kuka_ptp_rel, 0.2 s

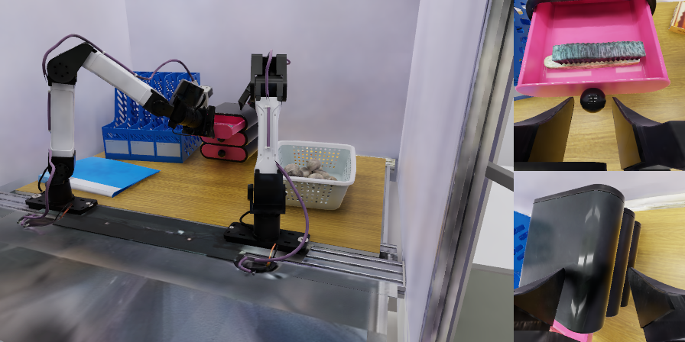R joints 17 126 108 -10 -11 29, 581 -78 179, 77 43 -47, 16 -84 -52, 84. L joints -52 100 60 10 -45 -20, 369 21 148, 94 -4 -34, -6 -100 -3, 51. Camera -763 -522 493, 89 28 -36, 31 -95 0

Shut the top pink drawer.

R: PTP_REL {A1 0.00, A2 -0.13, A3 -0.48, A4 0.76, A5 -0.03, A6 0.13}
R: GRIP(84.0)
L: PTP_REL {A1 2.61, A2 2.94, A3 3.40, A4 0.59, A5 2.38, A6 1.55}
L: GRIP(50.0)
